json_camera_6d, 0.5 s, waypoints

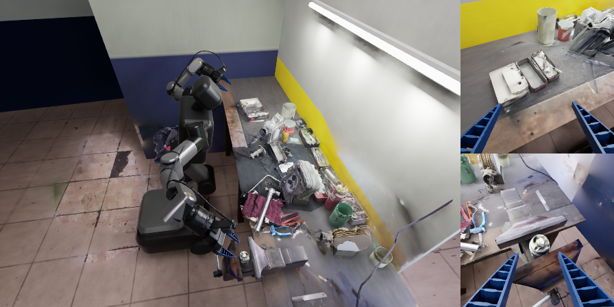R 17 361 868, 71 63 30, -24 62 -74, 58. L -18 -508 1727, 81 53 25, -24 69 -69, 101. Camera 1060, 0 -72 -70
{"right": {"position": [0.017, 0.361, 0.868], "rotation": [0.660, -0.455, -0.598, -0.242, 0.625, -0.742], "gripper": 0.058}, "left": {"position": [-0.018, -0.508, 1.727], "rotation": [0.532, -0.501, -0.683, -0.236, 0.687, -0.687], "gripper": 0.101}}

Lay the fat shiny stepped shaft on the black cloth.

{"right": {"position": [0.026, 0.373, 0.872], "rotation": [0.662, -0.454, -0.596, -0.240, 0.625, -0.743], "gripper": 0.058}, "left": {"position": [-0.018, -0.508, 1.727], "rotation": [0.532, -0.501, -0.683, -0.236, 0.687, -0.687], "gripper": 0.101}}
